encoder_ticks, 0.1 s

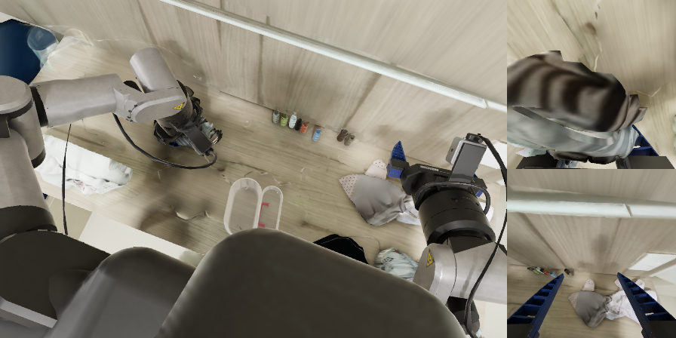R joints -5 -18 -3 -140 163 -82 97, 432 -222 256, 80 11 -59, 14 -99 -1, 102. L joints -51 64 -69 -86 -108 -62 -14, 361 308 32, 0 0 -100, -92 38 0, 61. Camera 120 20 906, 24 9 -97, 36 -93 0
1996,1846,2016,450,3901,1121,3149,102,1472,2771,1259,1065,820,1347,1886,61

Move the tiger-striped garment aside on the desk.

1996,1846,2016,450,3901,1121,3149,102,1471,2772,1260,1063,820,1346,1888,21
